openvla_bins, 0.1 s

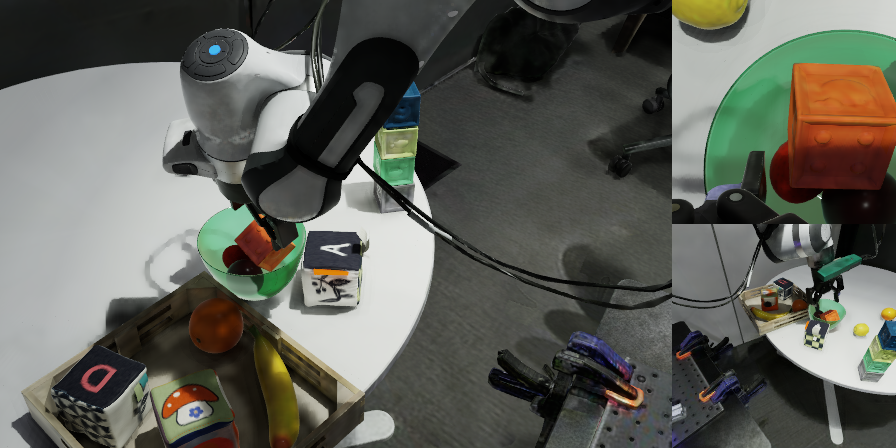R -105 2 1085, 5 50 87, 68 62 -39, 85. Camera 830, 0 -75 -66

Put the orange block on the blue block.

128 128 128 128 128 128 247
